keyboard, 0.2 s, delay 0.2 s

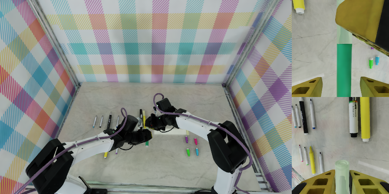R -2 769 419, -64 75 17, 76 65 -2, 13. L -11 772 350, 62 73 29, 76 -65 0, 43. Camera 868, -1 77 63, 100 2 0

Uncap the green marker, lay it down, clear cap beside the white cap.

R> x13
